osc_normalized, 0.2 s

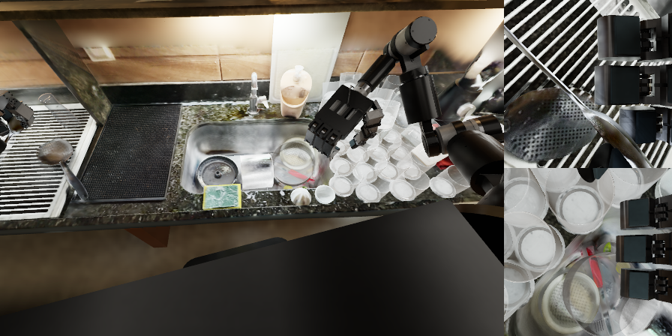R 392 -406 123, 10 -41 -91, -20 -90 38, 34, tips -111 -65 131, -103 -105 130, -78 -123 131, -57 -142 123. L 722 595 141, -3 -8 -100, 34 94 -8, 0, tips -110 78 120, -92 89 109, -55 89 103, -33 106 97. Base. Head -14 57. Camera 40 -17 675, 53 -13 -84, -24 -97 0

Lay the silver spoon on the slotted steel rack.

[0.000, 0.000, 0.000, 0.000, 0.000, 0.000, 0.43, 0.000, 0.000, 0.000, 0.000, 0.000, 0.000, 0.000, 0.000, 0.000, 0.000, 0.000, 0.000, -0.001, 0.072, -0.021, 0.003, 0.001, -0.025, 1.00, 0.000, 0.000, 0.000, 0.000, 0.000, 0.000, 0.000, 0.000, 0.000, 0.000, 0.000, 0.000, 0.000, 0.000, 0.000, 0.000, 0.000]
